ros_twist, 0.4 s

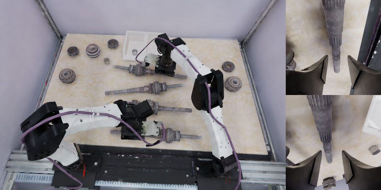R 486 -111 47, 22 2 -98, 97 -11 22, 48. L 140 86 38, -1 -16 -99, -100 4 1, 48. Camera -81 16 840, 46 2 -89, 4 -100 0

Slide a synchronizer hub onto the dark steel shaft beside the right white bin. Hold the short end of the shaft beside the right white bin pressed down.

right_twist: {linear: {x: -0.014, y: -0.064, z: 0.098}, angular: {x: -0.08, y: 0.03, z: 0.02}}
right_gripper: {position: 0.048}
left_twist: {linear: {x: 0.063, y: 0.019, z: 0.091}, angular: {x: -0.01, y: -0.01, z: -0.08}}
left_gripper: {position: 0.048}
